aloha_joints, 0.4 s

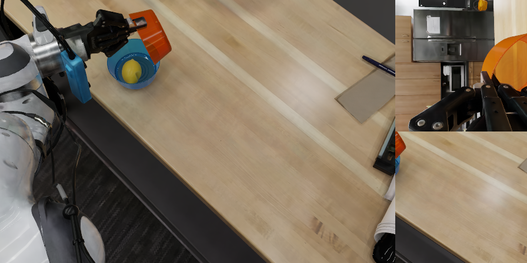R joints 67 46 -12 -79 -82 101 34, 597 499 177, 88 -47 -8, -7 4 -100, 4. Camera 204 39 1002, 31 25 -92, 62 -78 0
[1.171, 0.809, -0.209, -1.377, -1.428, 1.755, 0.602, 0.04]

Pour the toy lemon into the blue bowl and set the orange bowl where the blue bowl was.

[1.170, 0.810, -0.209, -1.373, -1.428, 1.755, 0.602, 0.00]
